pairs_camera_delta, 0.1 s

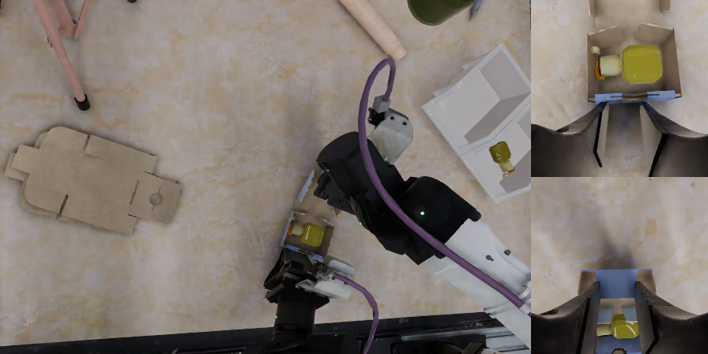R 114 7 688, -7 -34 94, 91 36 20, 35. L 50 136 706, 18 -77 61, 90 38 21, 34. Camera 703, 24 -6 -97

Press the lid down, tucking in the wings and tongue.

R: position x=-2 y=-4 z=-1 rotation rx=+8.8 ry=+4.2 rz=+2.9 grip=-11 | L: position x=+0 y=+0 z=+0 grip=-1
